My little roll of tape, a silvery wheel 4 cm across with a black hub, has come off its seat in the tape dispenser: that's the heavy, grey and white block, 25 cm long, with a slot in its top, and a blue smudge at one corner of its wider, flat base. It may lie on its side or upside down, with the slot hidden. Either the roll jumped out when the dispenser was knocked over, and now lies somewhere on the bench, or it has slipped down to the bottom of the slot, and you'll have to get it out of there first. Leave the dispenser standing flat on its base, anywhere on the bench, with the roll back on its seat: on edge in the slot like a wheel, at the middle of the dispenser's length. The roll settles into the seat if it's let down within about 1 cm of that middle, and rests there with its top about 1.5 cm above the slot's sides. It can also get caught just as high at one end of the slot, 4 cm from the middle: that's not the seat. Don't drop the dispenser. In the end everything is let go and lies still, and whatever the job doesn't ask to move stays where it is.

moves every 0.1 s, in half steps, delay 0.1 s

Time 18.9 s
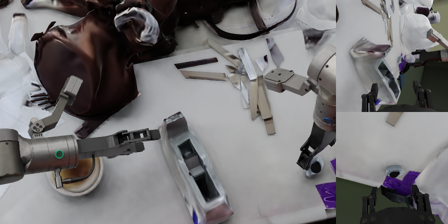C568 R574702305518596480576499564067e623599285 L490687311587542524543410503068e403633226

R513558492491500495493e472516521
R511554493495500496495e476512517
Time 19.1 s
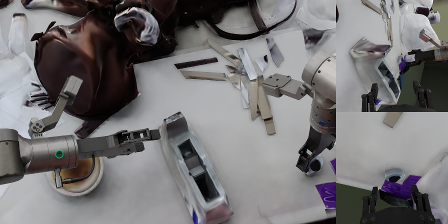C568 R575708304519596477577501564062e621601287 L489687311587542524543410503068e403633226

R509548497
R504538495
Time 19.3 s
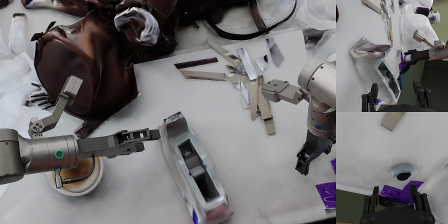C568 R576712305520595477576499564061e619603288 L489687311587542524543410503068e403633226

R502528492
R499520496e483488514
